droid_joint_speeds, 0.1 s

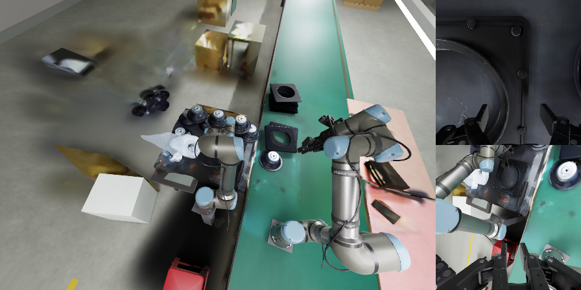R joints -63 -75 -67 -124 121 5, 279 -138 611, -14 48 -87, 33 -80 -50, 24. L joints -74 -112 -112 -48 89 -74, 553 300 39, 0 0 -100, 100 0 0, 80. Camera -263 91 1304, 51 19 -84, 37 -93 1

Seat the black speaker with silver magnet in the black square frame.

[0.00, 0.01, -0.02, 0.02, 0.00, -0.74, 0.72, 0.00, 0.03, 0.03, -0.06, 0.00, 0.00, 0.14]
